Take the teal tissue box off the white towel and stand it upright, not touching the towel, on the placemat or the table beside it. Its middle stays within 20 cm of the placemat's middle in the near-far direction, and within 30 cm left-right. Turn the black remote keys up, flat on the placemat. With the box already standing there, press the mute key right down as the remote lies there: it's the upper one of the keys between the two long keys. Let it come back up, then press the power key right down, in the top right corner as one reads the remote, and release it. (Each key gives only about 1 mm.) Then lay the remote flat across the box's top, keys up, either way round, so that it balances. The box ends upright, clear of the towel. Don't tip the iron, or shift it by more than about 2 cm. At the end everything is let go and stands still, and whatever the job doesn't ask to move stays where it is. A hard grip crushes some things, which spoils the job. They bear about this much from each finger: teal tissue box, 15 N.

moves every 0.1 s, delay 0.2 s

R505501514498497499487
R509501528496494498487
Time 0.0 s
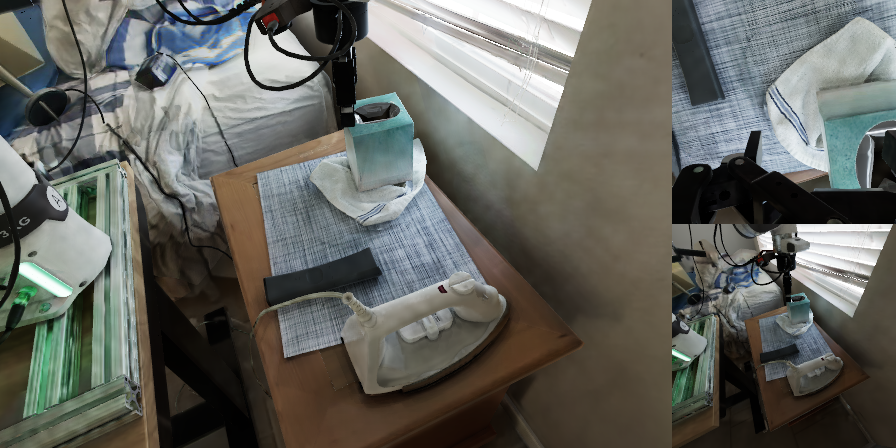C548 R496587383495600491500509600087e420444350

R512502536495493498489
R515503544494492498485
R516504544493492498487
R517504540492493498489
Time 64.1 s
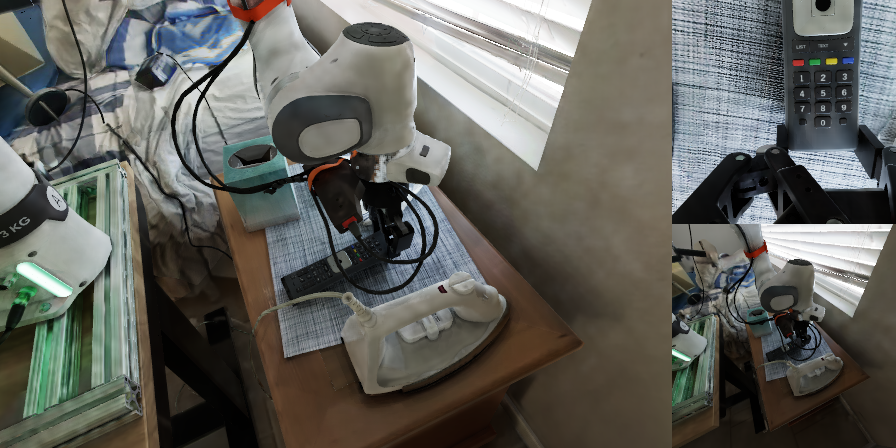C548 R508630352499600500463500593052e452467340

R491449504500497501490
R487439506
R486433506
R483431507
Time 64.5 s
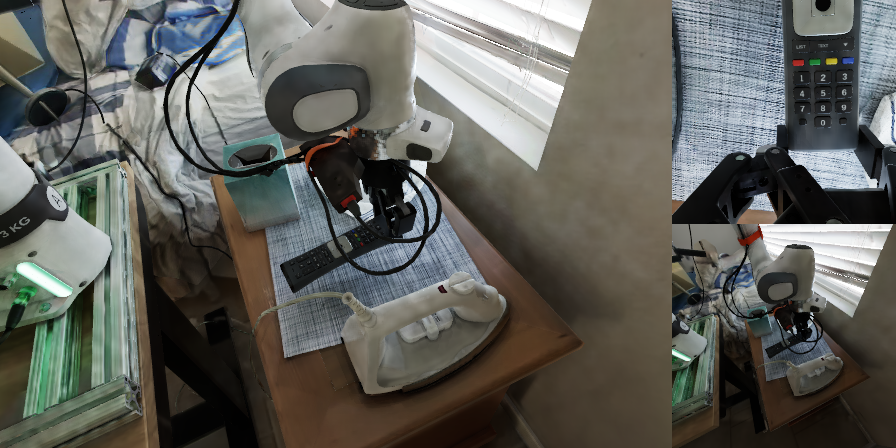C548 R508619354500600501462500592052e445460339

R482430508
R475438516499499501490
R469445523499500500490
R464463529500503500490
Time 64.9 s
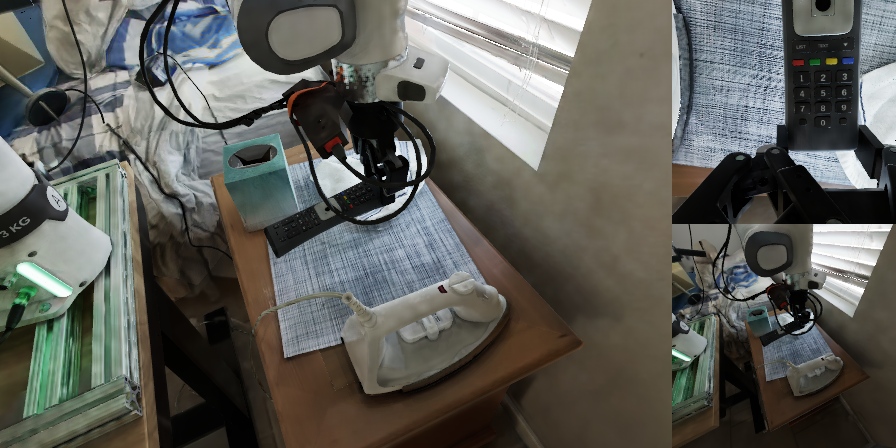C548 R505600358500600501462499592052e431449339

R461478534500504501490
R465489531500504501490
R467495531499505501490
R469498532499505501490
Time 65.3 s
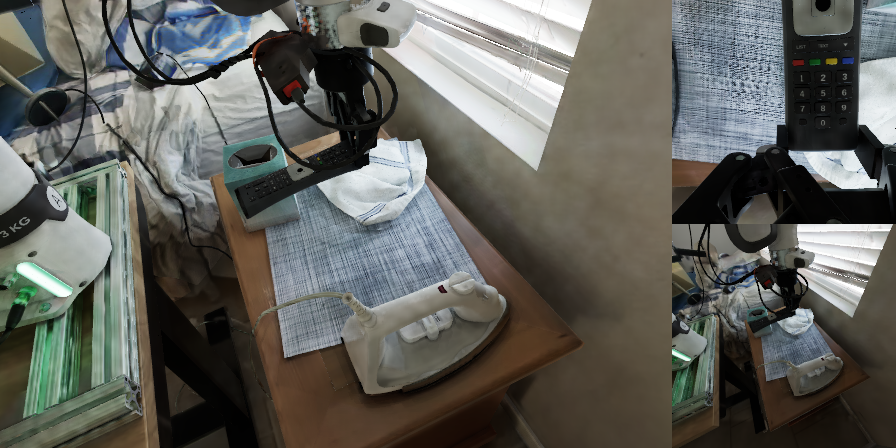C548 R495591368500600501465499594052e420443340

R474498530500505500490
R474498532500505499490
R475498532500505499490
R479498529500504498490
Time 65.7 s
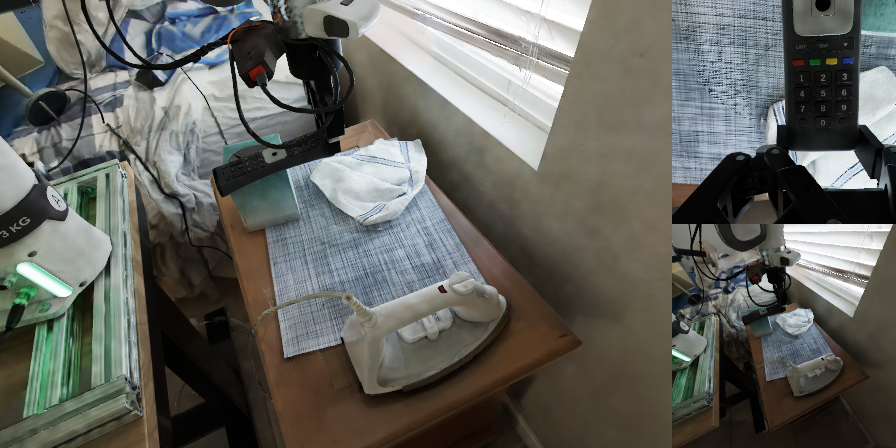C548 R486592377498600500471500596052e416441342

R482498526500503498490
R485498522
R488499518
R493498514500500498490
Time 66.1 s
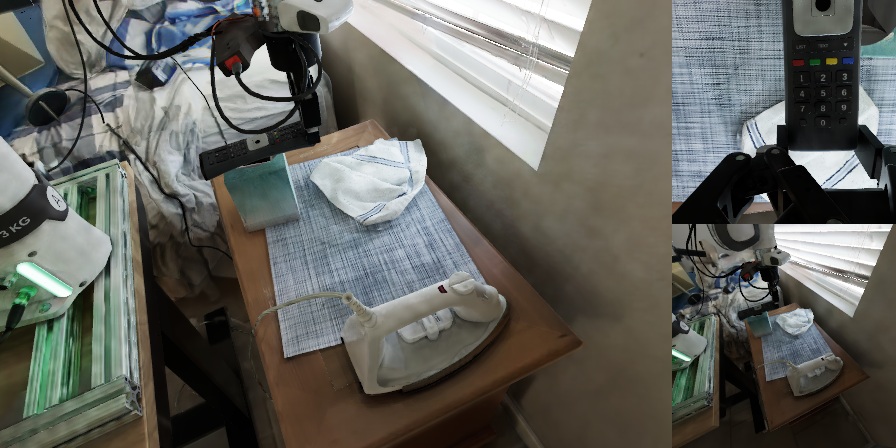C548 R479592385498600500476500597052e414441344

R495499512
R497499511
R497499510
R497500511
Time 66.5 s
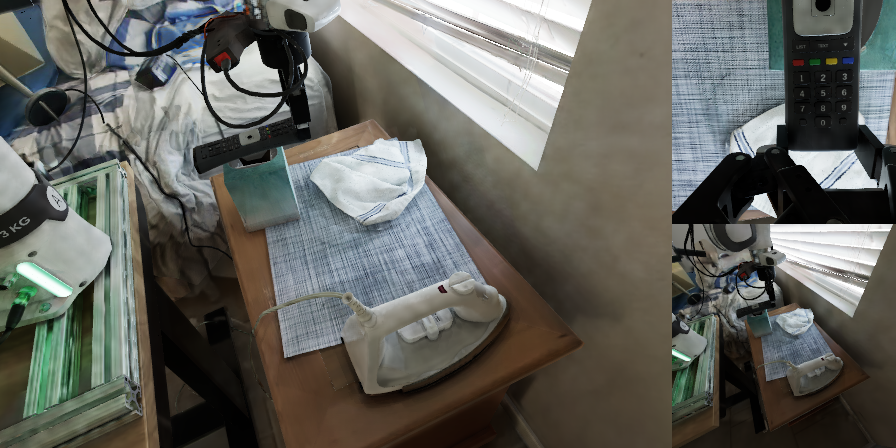C548 R476593388498600500478500598052e413441345

R497500511
R497501511
R498501510
R500500507
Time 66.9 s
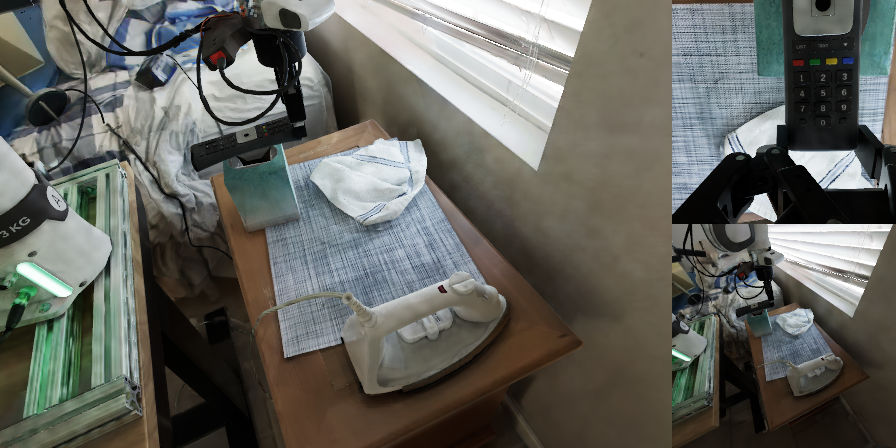C548 R474593390498600500478500598052e413441346

R501500506
R503500505
R503500504
R503500504
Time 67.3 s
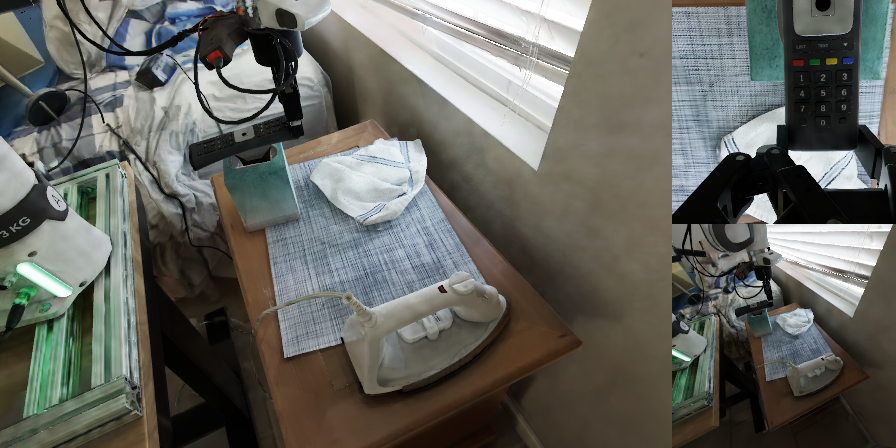C548 R473593391498600500478500598052e413441346

R503500504
R502500504
R502500503
R502501502
R502501500
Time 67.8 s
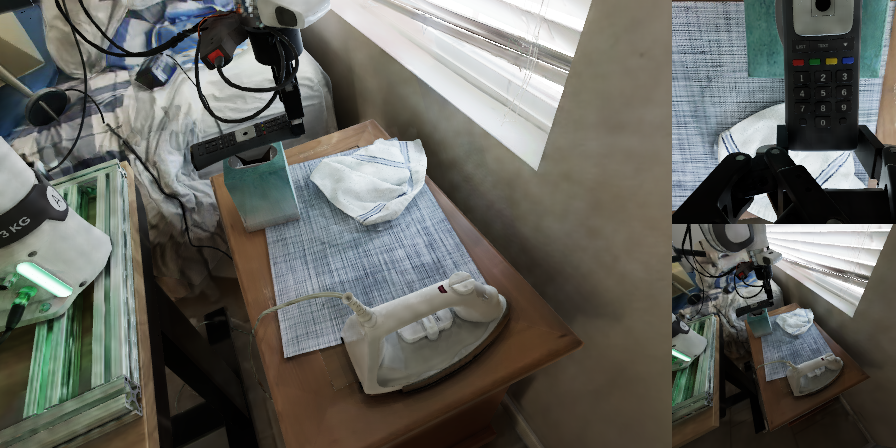C548 R473593392500600500477500597052e413441346

hold
hold
hold
hold
hold
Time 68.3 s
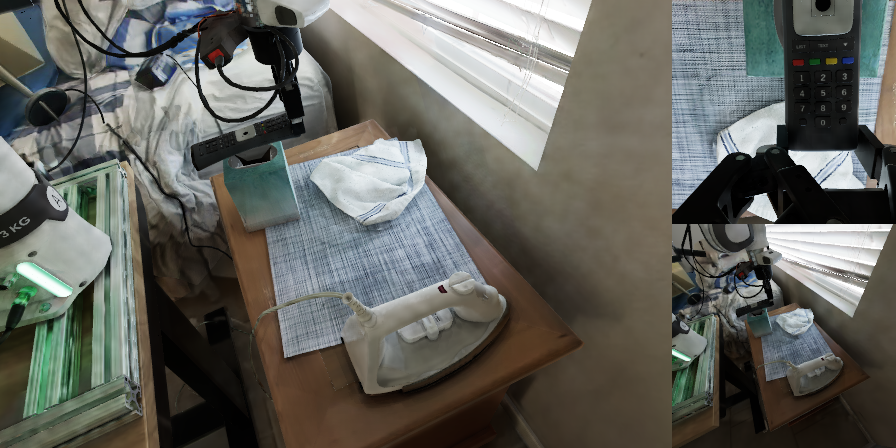C548 R473593392500600500476500597052e413441346

hold
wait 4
R501507500500502502490
R500515499500504504490
R500518498499505505490
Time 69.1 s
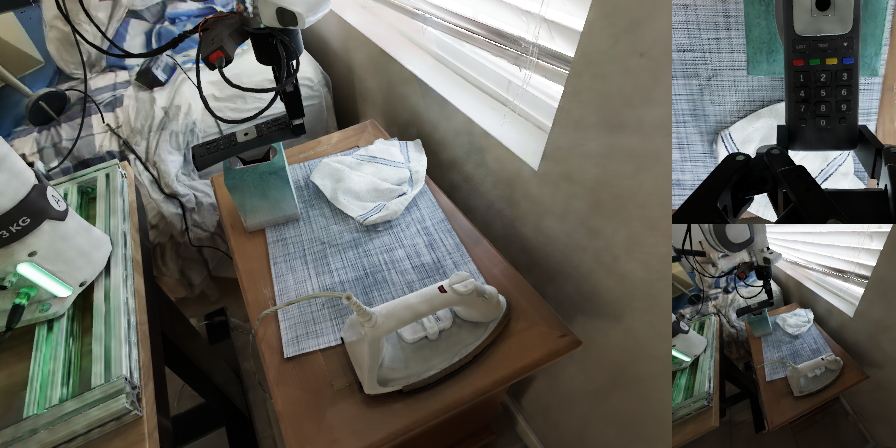C548 R474593392500600500477500597052e414441347

R500519499499505505490
R500516500500504504490
R500512501500503503490
R500510502
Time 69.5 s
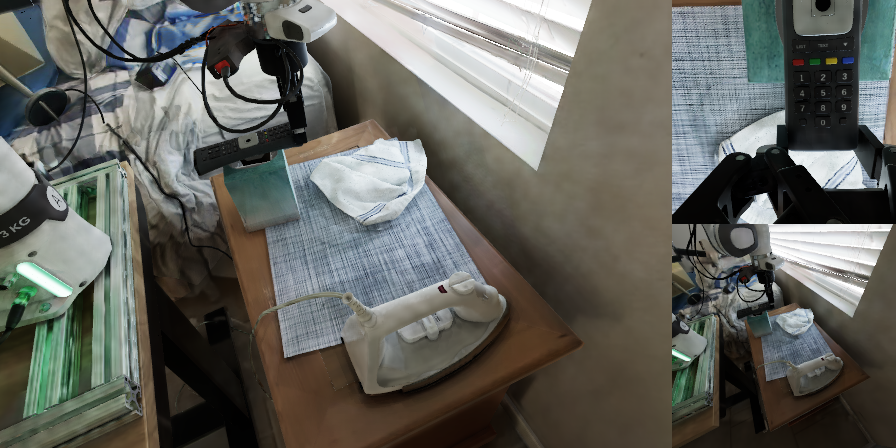C548 R473599391496600499480500598052e419443348

R500508502
R500505501
R500503501
R500501501500501500518
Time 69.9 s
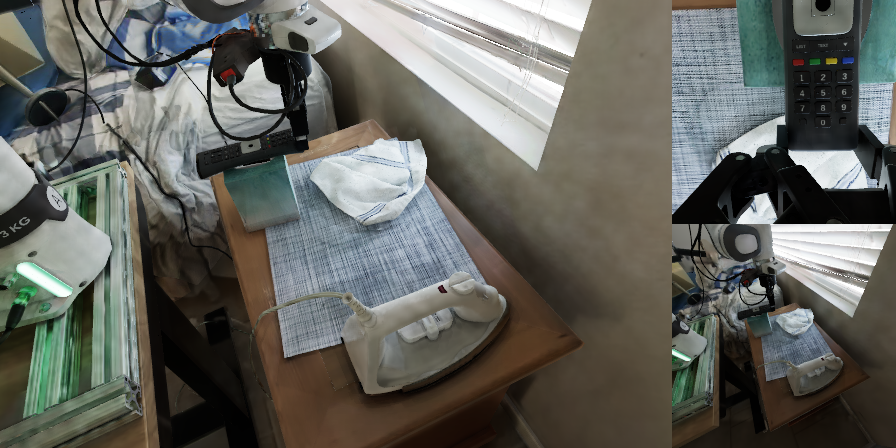C548 R474601391494600499481500598052e421445349

R500501501500501500518
R500501501500501500518
R500501501500501500512
hold
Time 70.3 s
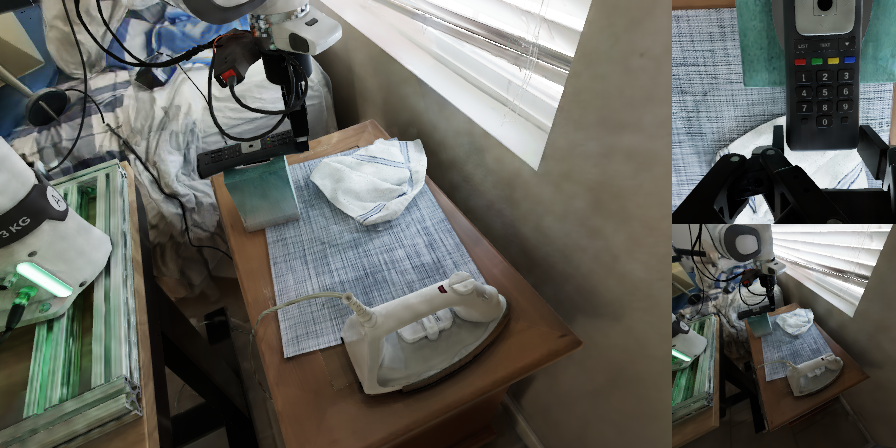C548 R474601391494600499481500598067e422445349

hold
hold
hold
hold
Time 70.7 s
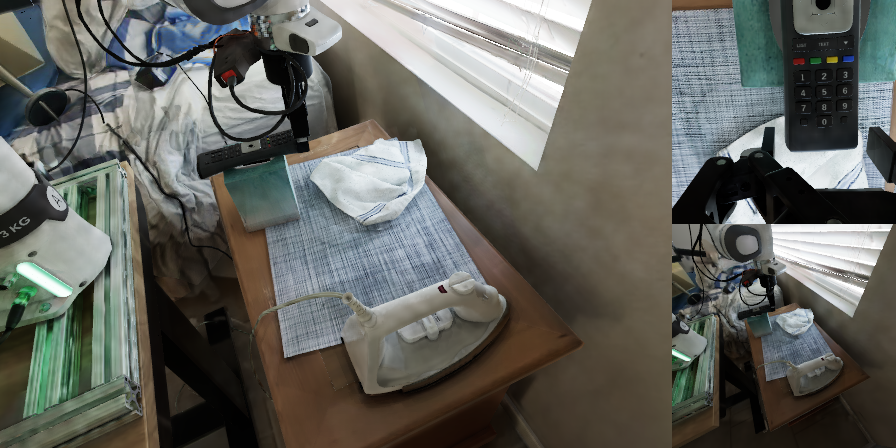C548 R474601392494600499482500598069e422445349

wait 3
R500489500
R500478500
R499462499
R497448498
R495441498
R493440497
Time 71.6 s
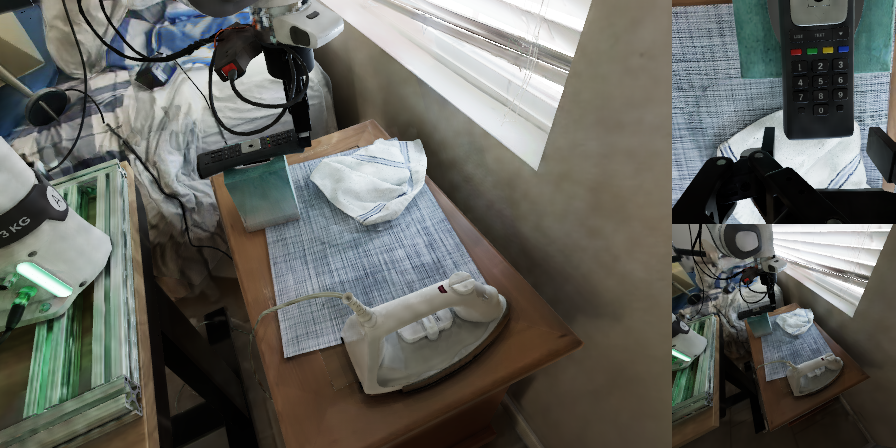C548 R475596392495600499483500599069e417443348

R491456495
R490473495
R489487495
R489495495501498502500
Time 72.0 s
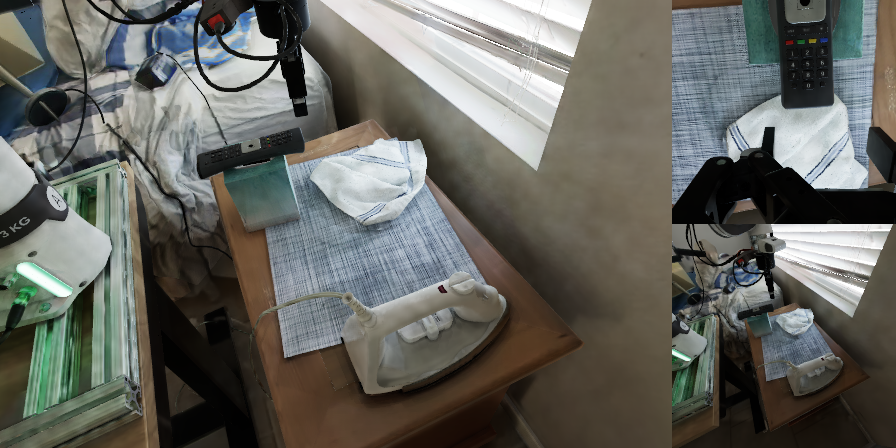C548 R476582393497600499483501599069e408439344

R488498495501498502500
R489497495501498502500
R491496495
R495495496
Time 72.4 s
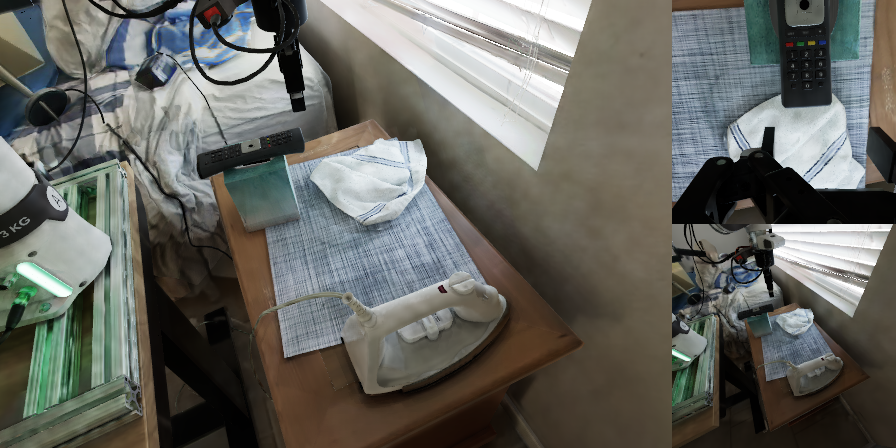C548 R475582393495600500482500598069e405438344

R498496497
R500497498
hold
hold
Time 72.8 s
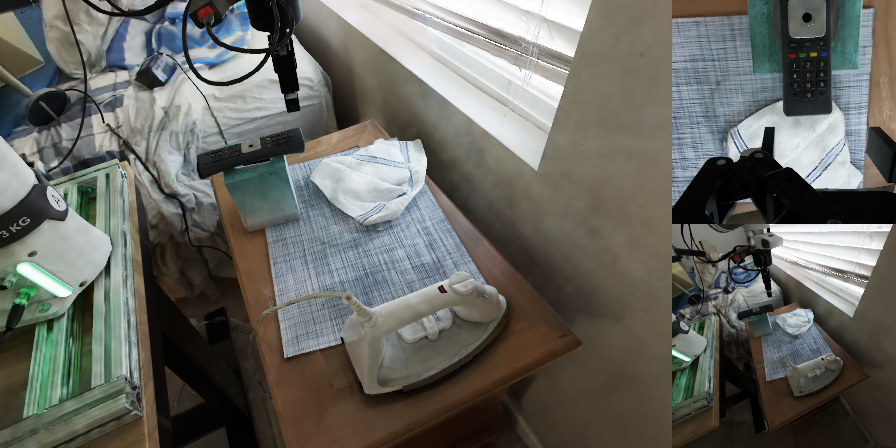C548 R473581391495600500481499598069e404438343

R500502501
R500502501
R500502501
R501502501
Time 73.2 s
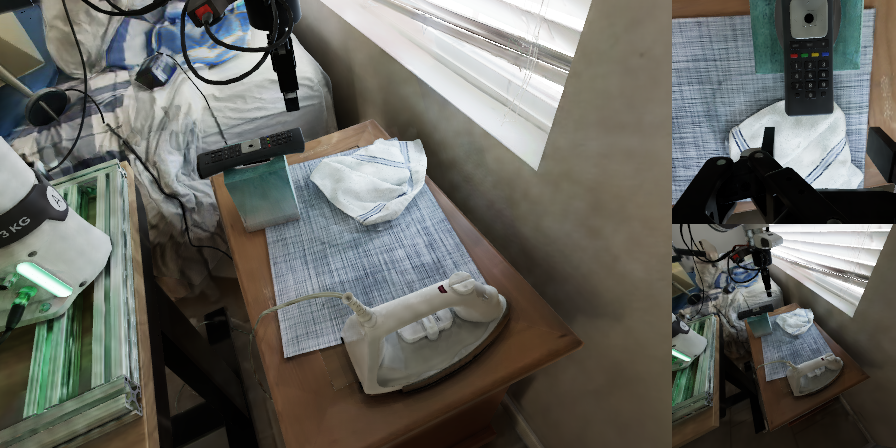C548 R473581391495600500481499598069e403438343

R501502501
R501502501
R501502501
R501502501
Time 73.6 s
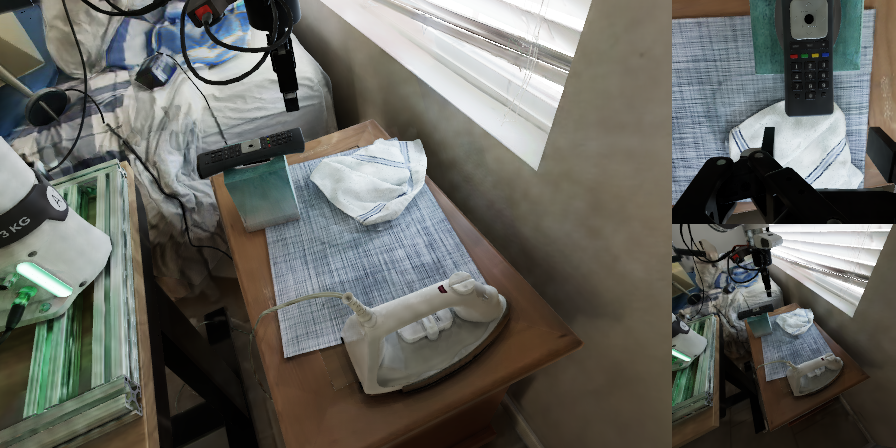C548 R473581391495600500481499598069e403438343

R501502501
R501501501
R501501501
R502501501
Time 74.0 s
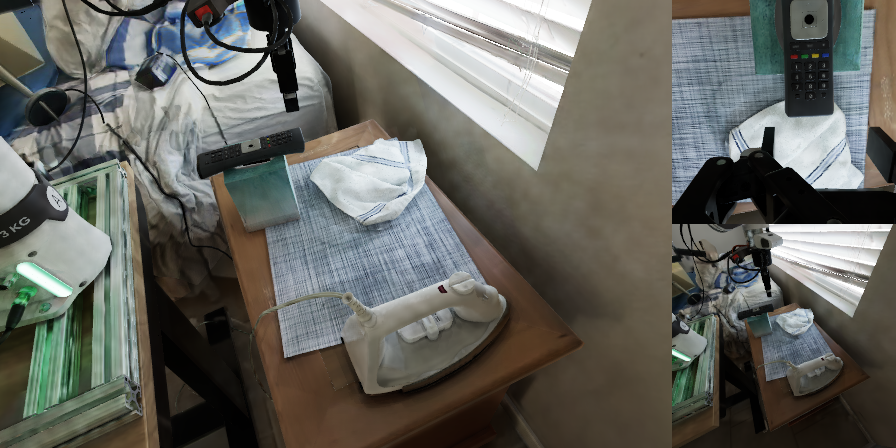C548 R473581391495600500481500598069e403438343

R502500502
R502500502
R502500502
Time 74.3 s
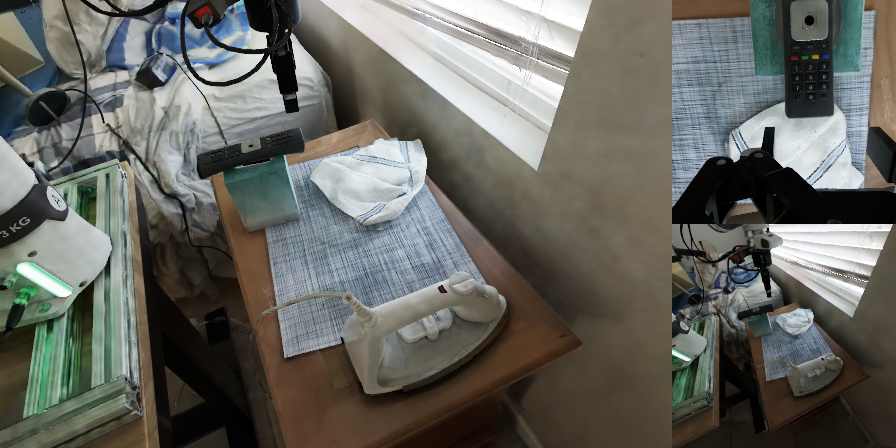C548 R473581391495600499481500598069e403438343

R502500502
R502500502
done
